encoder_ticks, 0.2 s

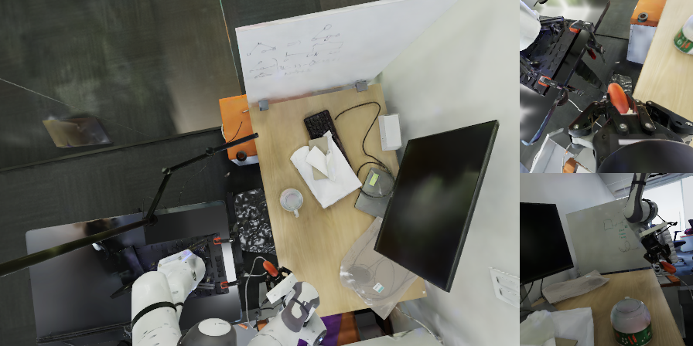R joints 0 30 -18 -129 28 123 26, 376 -74 109, -38 41 -83, 89 41 -21, 41. Camera 401 348 1142, 0 4 -100, 99 -17 -1
2049,2389,1838,575,2371,3448,2343,41

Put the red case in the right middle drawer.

2006,2433,1789,613,2289,3472,2322,1
